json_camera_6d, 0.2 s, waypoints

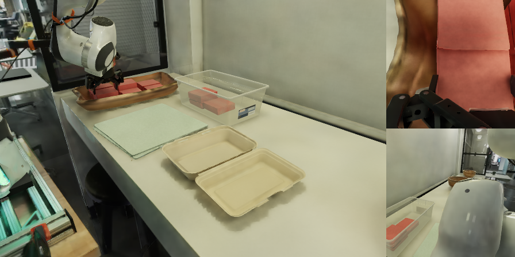R -377 -160 1125, -24 56 79, 86 -26 44, 88. Camera 409, -5 -89 -45
{"arm": {"position": [-0.377, -0.160, 1.125], "rotation": [-0.454, -0.787, 0.418, 0.858, -0.259, 0.444], "gripper": 0.088}}

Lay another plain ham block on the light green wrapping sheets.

{"arm": {"position": [-0.376, -0.156, 1.131], "rotation": [-0.454, -0.791, 0.411, 0.859, -0.265, 0.438], "gripper": 0.088}}
